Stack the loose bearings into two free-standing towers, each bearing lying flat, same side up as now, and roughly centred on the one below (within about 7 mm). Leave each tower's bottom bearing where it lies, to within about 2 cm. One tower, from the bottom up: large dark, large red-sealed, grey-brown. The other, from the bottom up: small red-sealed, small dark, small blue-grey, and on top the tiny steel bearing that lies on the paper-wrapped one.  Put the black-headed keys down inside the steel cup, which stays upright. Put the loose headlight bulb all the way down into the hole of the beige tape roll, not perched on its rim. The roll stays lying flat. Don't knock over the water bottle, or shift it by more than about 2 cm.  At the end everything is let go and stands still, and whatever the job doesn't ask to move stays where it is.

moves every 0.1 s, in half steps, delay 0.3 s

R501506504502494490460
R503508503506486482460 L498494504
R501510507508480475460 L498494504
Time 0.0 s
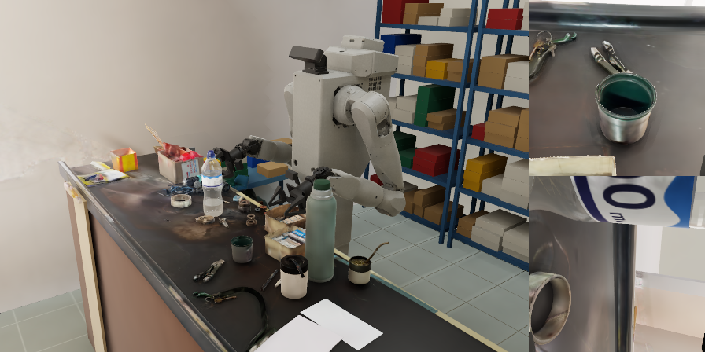C520 R441671739423534446471406482089e543691849 L508671638422535448444498583089e628699726

R501508507508476475478
R498506504508476475494
R500512503509476474500
R497510503511476475500
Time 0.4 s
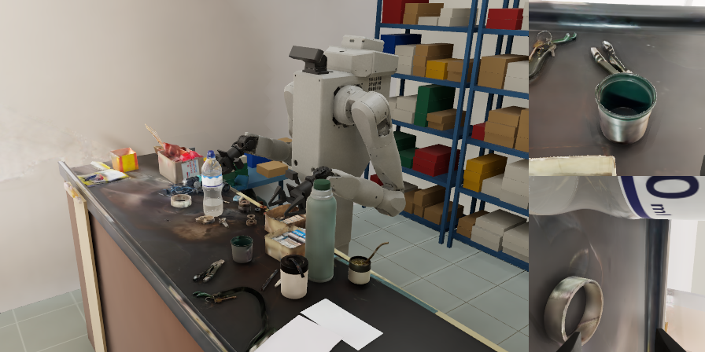C520 R442675741438551441456414473033e537690851 L508671638422535448444498583089e628699726

R496508501511476475500
R493508501511476475500
R493508498511476475500
R493510498512476477500
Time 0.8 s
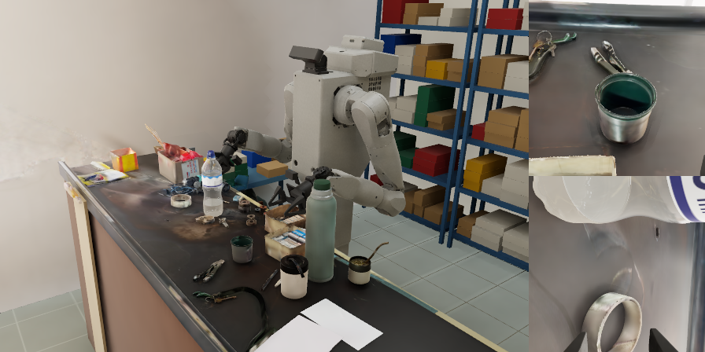C520 R443680743461568438444429458032e526687854 L508671638422535448444498583089e628699726

R492510496512474477500
R492510496511474475500
R492510496511476475500
R490510498512476477500e414456509
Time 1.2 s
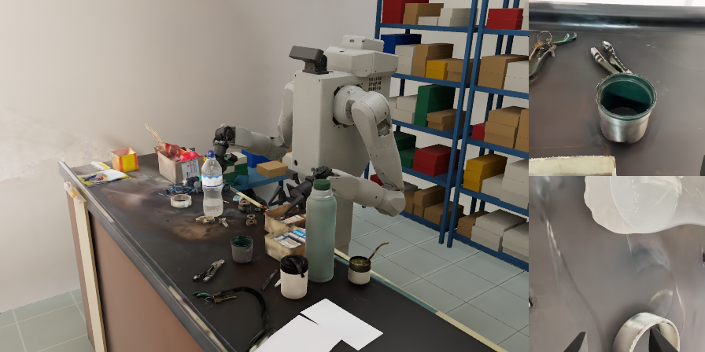C520 R443684744486579440439446443032e513684853 L508671638422535448444498583089e628699726

R492510496512474477500e408444517
R490510506515472477500
R481506511513476478500
R487506506511478475500e425448500
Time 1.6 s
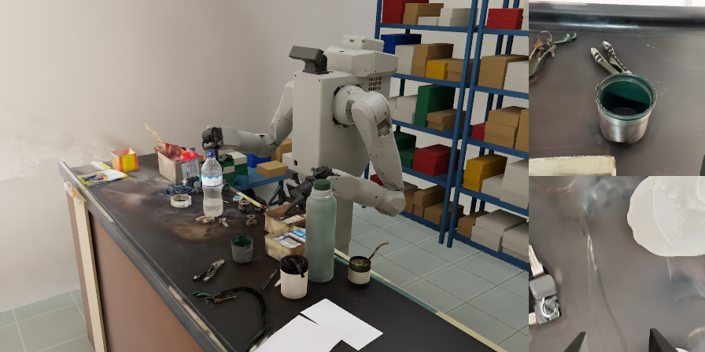C520 R445689744514584447441464428032e499680853 L508671638422535448444498583089e628699726

R493512504511476475500e423440504
R489514517514474476500e426442499
R477504519512478480500
R478496508505488488500
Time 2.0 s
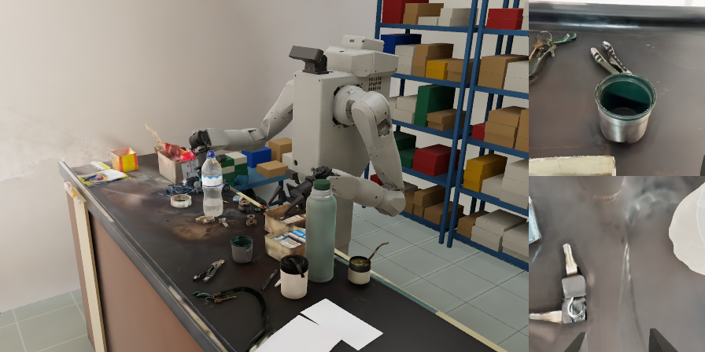C520 R446694746539583460450483415032e486672852 L508671638422535448444498583089e628699726

R492500496501492492500e464466501
R506508495501490492500e464458510
R502510506505490493500
R484498506502494496500
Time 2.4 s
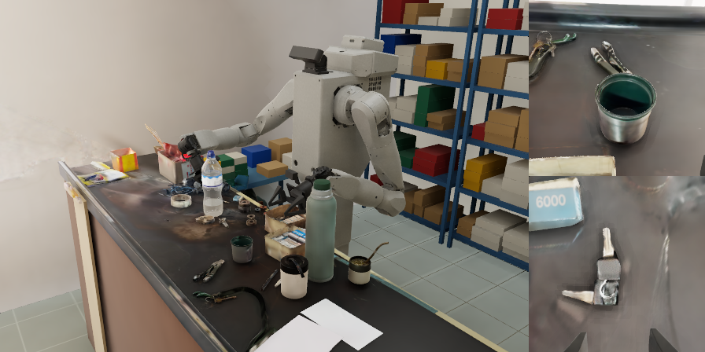C520 R443695749553579471457495410032e477666851 L508671638422535448444498583089e628699726

R493500498501492494500e472470500
R500502497499494496500e470460507
R496496498
R483484498
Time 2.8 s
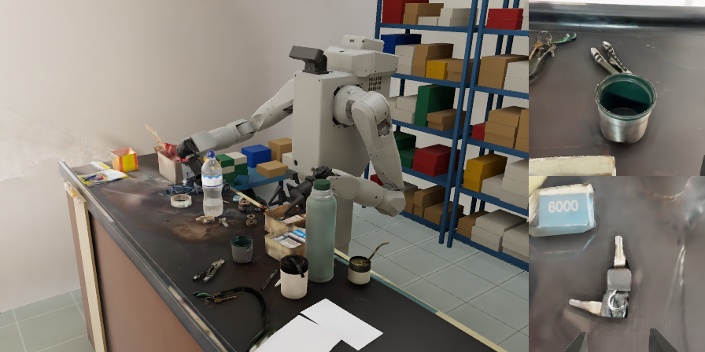C520 R444698750560577477463501407032e473661852 L508671638422535448444498583089e628699726

R493490495
R499496496
R501498494
R501498494
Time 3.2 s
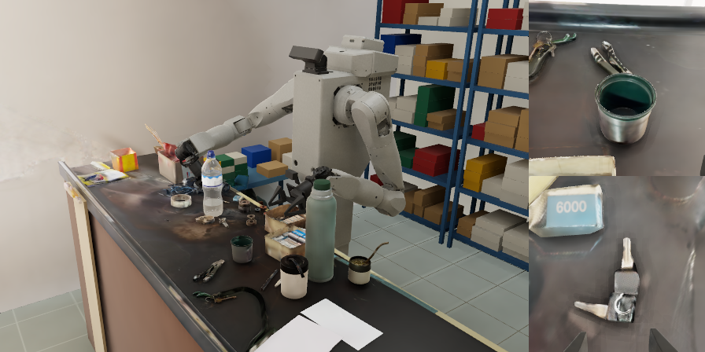C520 R444698751560577479464502407032e470658852 L508671638422535448444498583089e628699726

R499496496
R497496497
hold
hold
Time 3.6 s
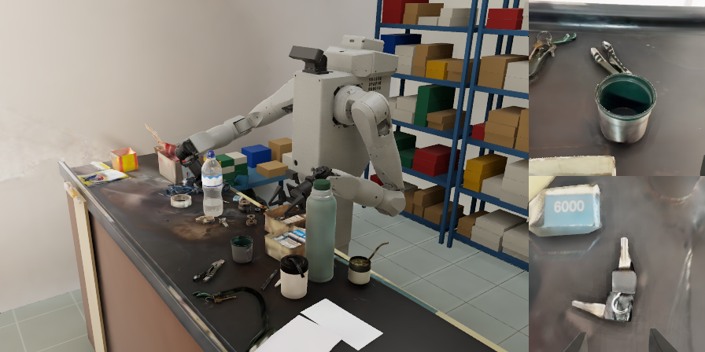C520 R444698751560577478464501407032e470658852 L508671638422535448444498583089e628699726

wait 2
R506504498
R510506497
R510508497e486470512
R510508497e480460517
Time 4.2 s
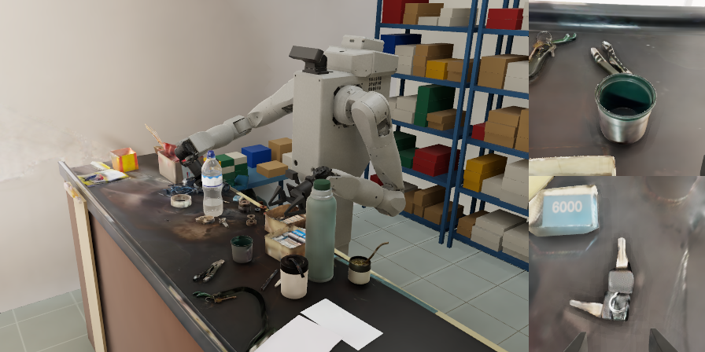C520 R444698750560577478464501407032e469657852 L508671638422535448444498583089e628699726

R504502502
R490490501
R500500500
R500500500
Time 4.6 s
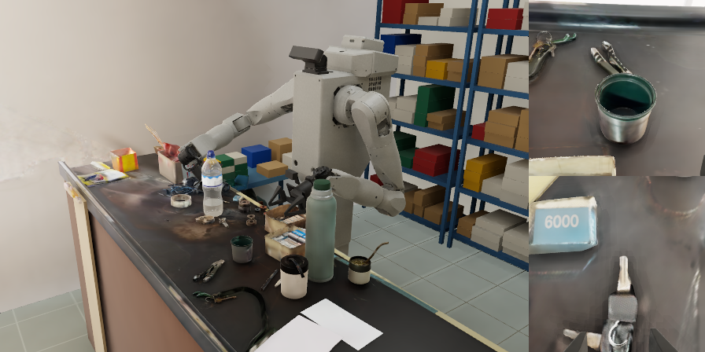C520 R447701749561576478465502406032e468654854 L508671638422535448444498583089e628699726

hold
hold
R500500500500500500468
R500500500500500500468
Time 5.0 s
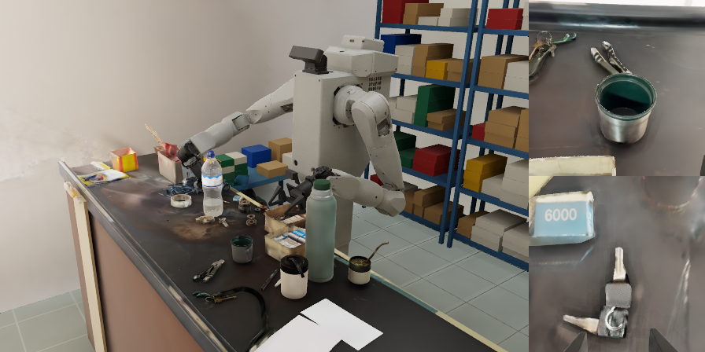C520 R446700749560577477464500407032e468653854 L508671638422535448444498583089e628699726

R500500500500500500483
hold
hold
hold
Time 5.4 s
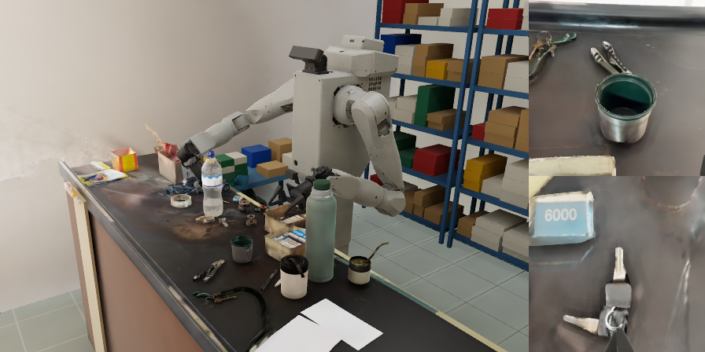C520 R446700749560577477464500407000e468653854 L508671638422535448444498583089e628699726

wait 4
R504504499500500500532
R509508498500502500532
R510506497500502500525e489478509
R512508498500502500506e488472510
R507504502
R496494498
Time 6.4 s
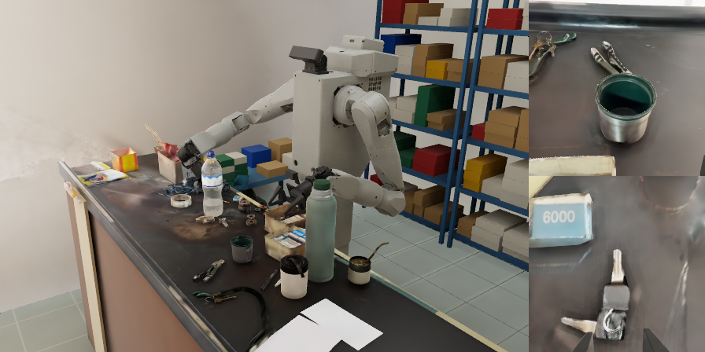C520 R448701748560576476464500407030e467652854 L508671638422535448444498583089e628699726

R503500495
R510506497500502500500e492480506
R510508499e490478506
R504502502503502500500
